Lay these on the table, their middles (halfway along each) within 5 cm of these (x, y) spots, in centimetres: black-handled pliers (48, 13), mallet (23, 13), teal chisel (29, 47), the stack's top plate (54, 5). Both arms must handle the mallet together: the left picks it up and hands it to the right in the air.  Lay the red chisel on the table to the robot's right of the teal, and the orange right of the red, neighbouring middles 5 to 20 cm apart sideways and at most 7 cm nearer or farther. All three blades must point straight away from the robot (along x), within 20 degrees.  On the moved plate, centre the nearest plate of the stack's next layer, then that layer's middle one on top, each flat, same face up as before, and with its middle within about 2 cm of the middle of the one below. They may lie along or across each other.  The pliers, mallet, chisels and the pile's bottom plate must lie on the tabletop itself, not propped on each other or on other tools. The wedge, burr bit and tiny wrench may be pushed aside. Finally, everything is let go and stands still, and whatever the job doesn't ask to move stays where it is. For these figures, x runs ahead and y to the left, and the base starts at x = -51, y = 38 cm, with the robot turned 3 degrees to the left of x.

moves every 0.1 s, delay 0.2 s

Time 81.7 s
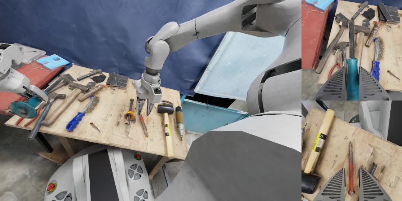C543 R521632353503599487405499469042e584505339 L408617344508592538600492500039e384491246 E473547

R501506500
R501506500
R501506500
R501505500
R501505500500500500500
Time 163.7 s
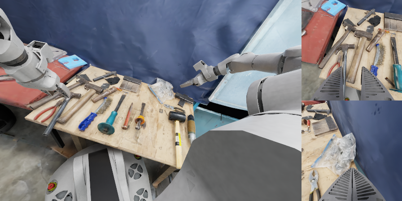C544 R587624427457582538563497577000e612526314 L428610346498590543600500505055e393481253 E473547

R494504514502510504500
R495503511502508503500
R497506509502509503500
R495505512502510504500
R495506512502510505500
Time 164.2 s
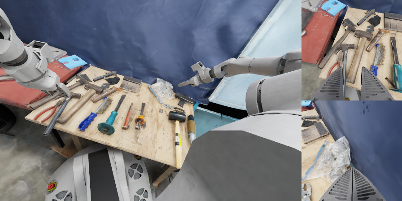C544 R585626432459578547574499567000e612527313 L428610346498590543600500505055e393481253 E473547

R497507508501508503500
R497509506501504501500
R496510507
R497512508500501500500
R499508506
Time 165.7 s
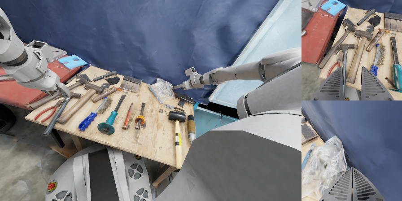C544 R580638438461576552581501558000e609530317 L428610346498590543600500505055e393481253 E473547

R498499496e503493497
R493493502
R494496499
R498500496
R499500497
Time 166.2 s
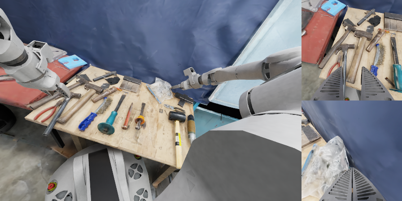C544 R577637436461575553581501558000e610529316 L428610346498590543600500505055e393481253 E473547

R499501497
R500501496
R500501495
R500501496
R499501497
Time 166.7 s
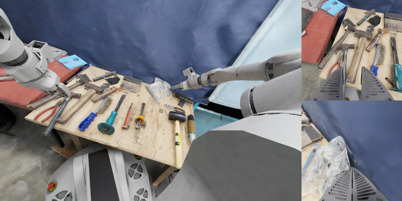C544 R576637434461575553581501558000e611529314 L428610346498590543600500505055e393481253 E473547

R499501496
R499501495
R499501496
R499501497
R501501498
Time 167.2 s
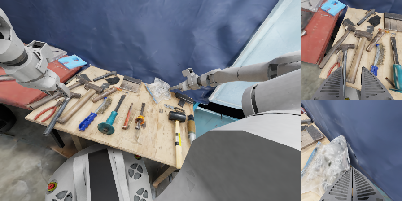C544 R574637432461575553581501558000e612529313 L428610346498590543600500505055e393481253 E473547

R502501498
R503502499
R503502499
R503502499
R502502499
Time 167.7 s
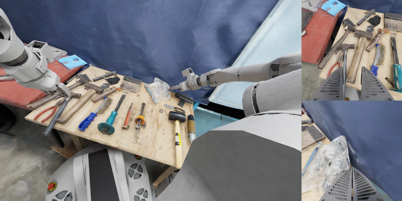C544 R574637432461575553581501558000e613529312 L428610346498590543600500505055e393481253 E473547

hold
hold
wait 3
R501497501 L506502500500501500509
R503494501 L512503501500501500509
R504493500 L515505500500502499505
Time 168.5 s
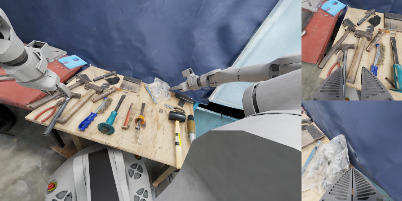C544 R575637432461575553581501558000e613529312 L429610346498590543600500505059e394481254 E473547

R505494500 L516506499
R504493500 L516506500
R505494500 L516506499499502500500
R504493500 L516506498
R504494499 L516506499499502499500
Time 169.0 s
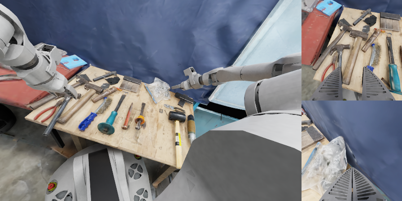C544 R577634433461575553582501558000e613528311 L436613347500590543600500502063e395481258 E473547

R502496499 L511504499
R504495497500500501540 L511504499
R506493495500499500540 L513504500
R506491495500499500540 L515506500499502499500
R505489496500499501525 L516506499
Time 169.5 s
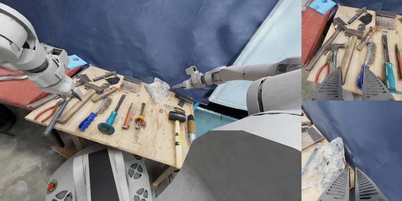C544 R580631431461576553581501558040e614528309 L442614347501591542600499500063e398482262 E473547

R505489495500499501515 L515506499
R505485499501499500506 L515506500500501499500
R503480503 L516506499
R504481502501499501500 L517506499499502499500
R503488501 L511504498
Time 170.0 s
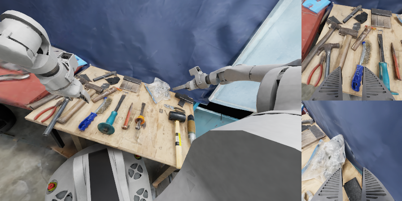C544 R583628428461576551580501559059e616528306 L449616348503591542600497498063e400483266 E473547

R502495498500498499500 L509504499
R502497495500496498500 L513505500499501499500
R503497496499496498500 L515506501
R503497496499496499500 L515505501500502499500
R503497496499495498500 L515505500
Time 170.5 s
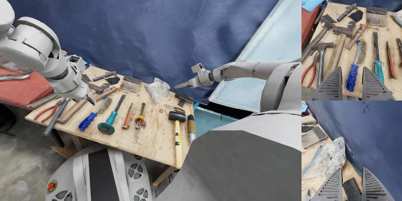C544 R584625427459577549577501564059e615526307 L456619348505591541600496495063e402485270 E473547

R503497497499495498500 L515505501500502499500
R502496498499495498500e498505502 L515506500
R501495498499495498500e498507502 L515506500499501500500
R504506492497498500500 L509504500
R504503494498498500500 L509504501499501499500
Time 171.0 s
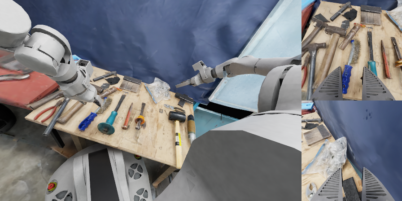C544 R586623426458579544572500569059e615526308 L463621348507591540600495493063e405486274 E473547

R501497497499496499500 L512504501
R501495498499495498500 L515505499499502499500
R502496498499495498500 L515505500
R501495498500495498500e498502503 L515505500
R501495498500495498500e498503503 L515506500500501499500
